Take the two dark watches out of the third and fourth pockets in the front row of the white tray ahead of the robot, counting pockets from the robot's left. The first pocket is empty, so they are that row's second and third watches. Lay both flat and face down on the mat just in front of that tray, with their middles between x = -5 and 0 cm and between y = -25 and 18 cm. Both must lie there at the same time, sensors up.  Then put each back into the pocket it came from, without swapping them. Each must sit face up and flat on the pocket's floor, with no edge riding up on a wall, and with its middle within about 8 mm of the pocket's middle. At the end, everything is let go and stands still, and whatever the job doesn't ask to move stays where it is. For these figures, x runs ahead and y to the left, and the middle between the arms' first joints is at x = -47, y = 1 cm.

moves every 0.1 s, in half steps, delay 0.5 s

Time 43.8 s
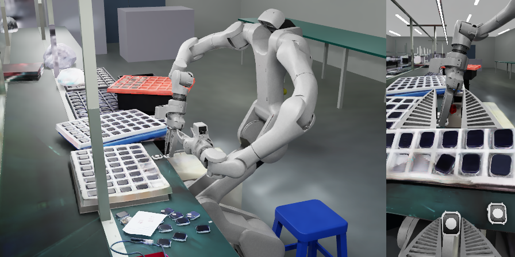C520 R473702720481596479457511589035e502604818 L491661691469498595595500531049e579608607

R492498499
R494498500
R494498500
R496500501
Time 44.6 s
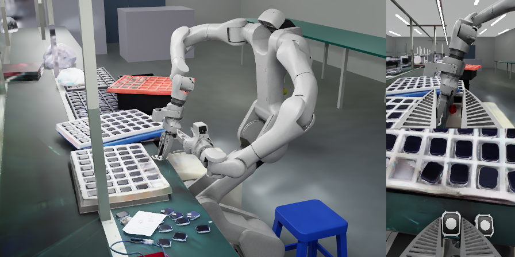C520 R464703722472595486457500590035e494594813 L491661691469498595595500531049e579608607

R500510500
R500516500
R504520501
R504516499e489484490
R503514499e487476489
R491500490
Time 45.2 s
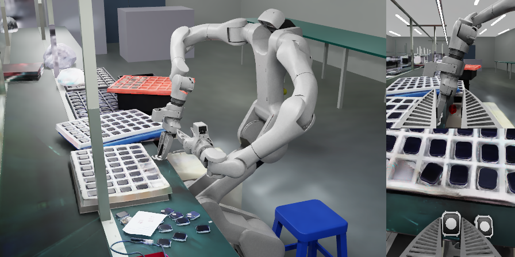C520 R463703722471595486457500590035e494594813 L491661691469498595595500531049e579608607

R494504494
R501510498
R503512499e489484488
R504510501e488476487
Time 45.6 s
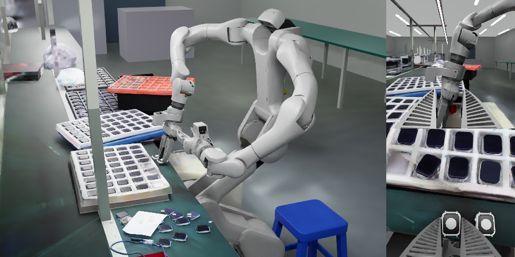C520 R464707723472595487457500590035e494593813 L491661691469498595595500531049e579608607

R492494493
R494494494
hold
hold
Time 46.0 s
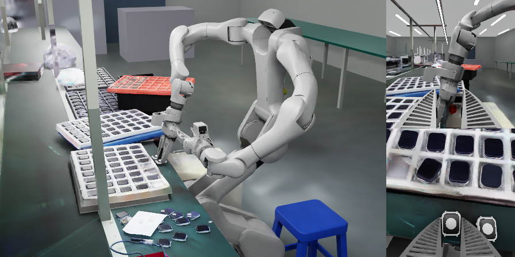C520 R464709723472595487457500590035e492591811 L491660691469498595595500531049e579608607

hold
R503502499500502500520
R502504501500500500520
R501486503500500500513
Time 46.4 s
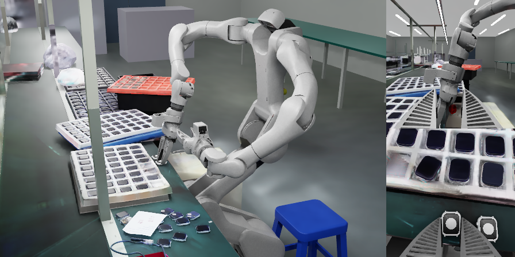C520 R463708723471595486457500590035e491589810 L491660691469498595595500531049e579608607

R501468504e493462502
R493454527e503448522
R475442542
R471464564
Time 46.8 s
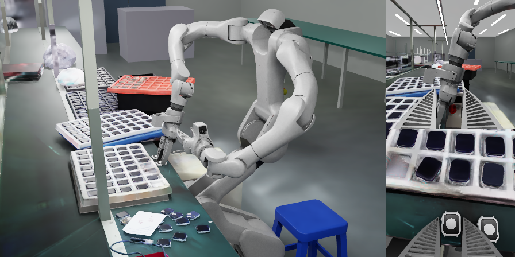C520 R463708722471595486457500590052e491587810 L491660691469498595595500531049e579608607

R470486574
R478504558
R486512535
R492510516
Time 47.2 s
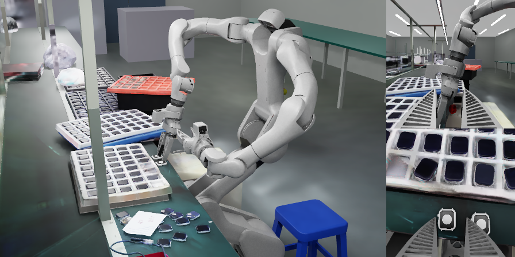C520 R462701729472595486457500590052e493582815 L491660691469498595595500531049e579608607

R497506508e497494497
R501502503e495494496
R493496495
R495496496
